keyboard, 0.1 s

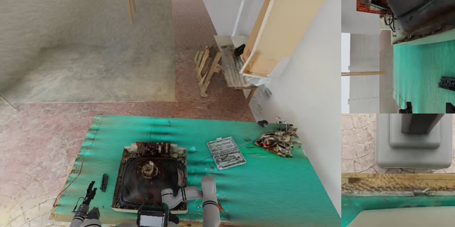R 0 1249 261, 0 100 4, -100 0 1, 20. L -483 1179 378, 3 33 94, -1 94 -33, 61. Camera 1310, 1 76 65, 100 -2 0

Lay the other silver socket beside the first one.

R> d1 f3
